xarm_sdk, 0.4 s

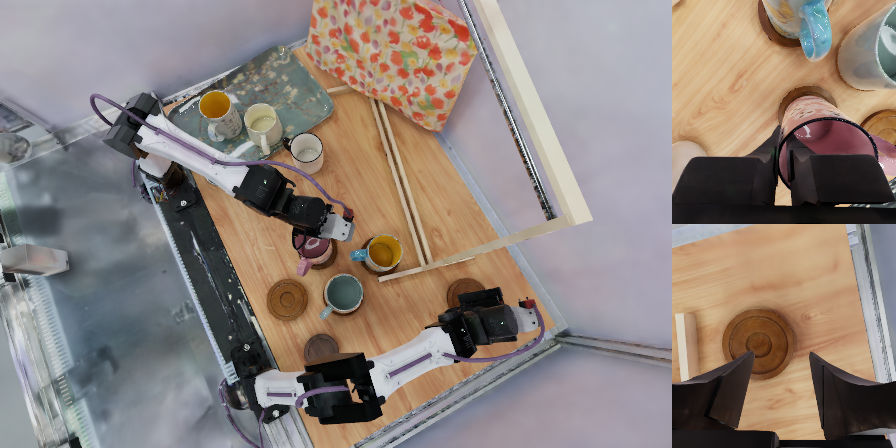R 564 -415 70, 68 -17 -72, -25 -97 -1, 67. L 309 -50 112, 46 -39 -80, -70 -71 -6, 8. Camera 253 -221 931, 11 20 -97, 89 -46 0
right.set_servo_cartesian([564.2, -415.2, 70.4, -179.0, -44.2, -15.4])
right.set_gripper_position(636)
left.set_servo_cartesian([309.2, -50.1, 112.5, -175.9, -36.6, -47.1])
left.set_gripper_position(79)

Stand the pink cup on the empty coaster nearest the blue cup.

right.set_gripper_position(639)
left.set_servo_cartesian([308.6, -50.7, 92.9, -176.0, -34.9, -47.0])
left.set_gripper_position(282)
